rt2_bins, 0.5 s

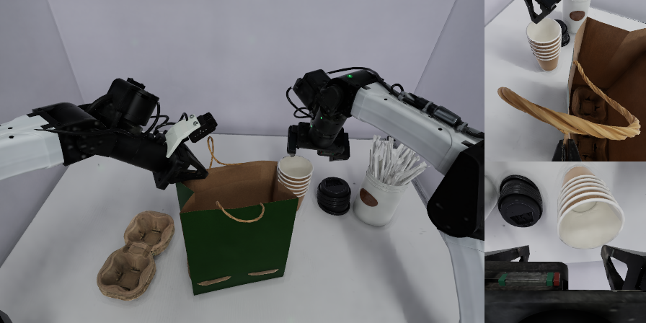R 437 -164 194, 39 0 -92, 9 100 4, 92. L 287 90 264, 27 -73 -63, -92 -38 4, 2. Camera -149 14 676, 75 -1 -66, 2 -100 3

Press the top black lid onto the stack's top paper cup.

0 134 109 122 130 128 56 0 128 128 128 128 128 128 252
